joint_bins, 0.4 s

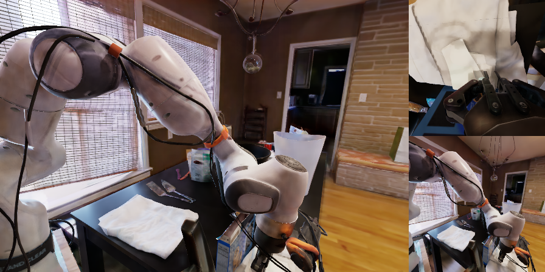R joints -58 33 14 -111 1 138 -144, 446 -403 59, 4 15 -99, -99 -13 -6, 18. Camera 9 -609 543, 70 68 -22, 70 -71 1

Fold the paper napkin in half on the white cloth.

125 112 130 128 131 112 127 101
